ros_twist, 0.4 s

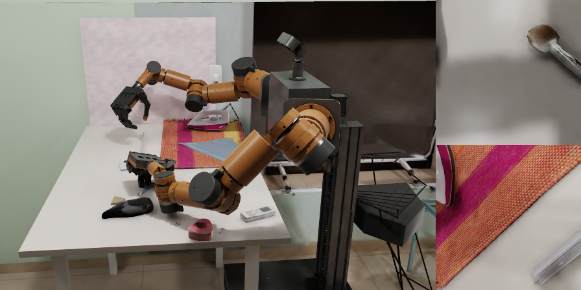R 597 -503 128, -52 -8 -85, -85 -3 52, 59, tips -96 -72 151, -108 -131 154, -83 -148 152, -38 -90 41, -19 -109 34. L 535 12 4, 5 -1 -100, 79 -61 5, 12, tips -94 84 138, -82 93 134, -56 107 136, -37 91 43, -19 109 34. Camera 435 1773 820, -10 -93 -34, -99 11 0

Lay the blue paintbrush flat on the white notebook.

right_twist: {linear: {x: 0.000, y: 0.000, z: 0.000}, angular: {x: 0.00, y: 0.00, z: 0.00}}
right_gripper: {position: 0.058}
right_thumb: {thumb_x: 0.000, thumb_y: 0.000, thumb_z: 0.000}
right_index: {index_x: 0.000, index_y: 0.000, index_z: 0.000}
right_middle: {middle_x: 0.000, middle_y: 0.000, middle_z: 0.000}
right_ring: {ring_x: 0.000, ring_y: 0.000, ring_z: 0.000}
right_little: {little_x: 0.000, little_y: 0.000, little_z: 0.000}
left_twist: {linear: {x: 0.018, y: -0.051, z: -0.001}, angular: {x: 0.00, y: 0.00, z: 0.16}}
left_gripper: {position: 0.011}
left_thumb: {thumb_x: 0.000, thumb_y: 0.000, thumb_z: 0.000}
left_index: {index_x: 0.000, index_y: 0.000, index_z: 0.000}
left_middle: {middle_x: 0.000, middle_y: 0.000, middle_z: 0.000}
left_ring: {ring_x: 0.000, ring_y: 0.000, ring_z: 0.000}
left_little: {little_x: 0.000, little_y: 0.000, little_z: 0.000}
